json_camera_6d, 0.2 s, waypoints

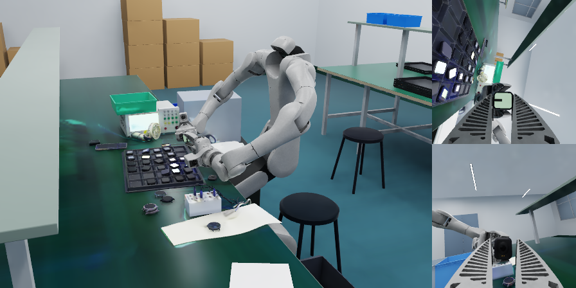R -132 -40 1882, 6 9 -99, -98 17 -5, 50. L -124 -21 1855, -51 -35 79, -16 -86 -48, 39. Camera 806, 0 -94 -34
{"right": {"position": [-0.132, -0.040, 1.882], "rotation": [-0.168, -0.980, -0.103, -0.984, 0.173, -0.045], "gripper": 0.050}, "left": {"position": [-0.124, -0.021, 1.855], "rotation": [-0.847, 0.370, -0.383, -0.159, -0.862, -0.481], "gripper": 0.039}}

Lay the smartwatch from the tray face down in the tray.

{"right": {"position": [-0.129, -0.038, 1.879], "rotation": [-0.170, -0.979, -0.109, -0.983, 0.176, -0.051], "gripper": 0.052}, "left": {"position": [-0.124, -0.021, 1.855], "rotation": [-0.846, 0.371, -0.382, -0.159, -0.861, -0.484], "gripper": 0.027}}
